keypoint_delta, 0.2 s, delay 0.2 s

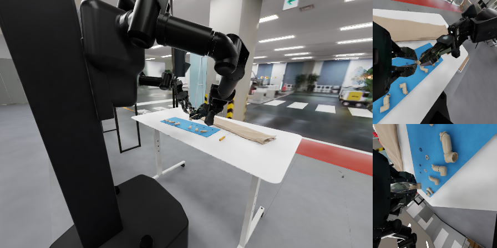R 36 281 953, -65 49 58, -72 -64 -26, 15. L 23 255 983, 40 77 -50, -92 33 -22, 13. Camera 361, 0 33 94, 100 0 0

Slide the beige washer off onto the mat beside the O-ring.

R500500500489490496511509504 L496494503505499501497502499
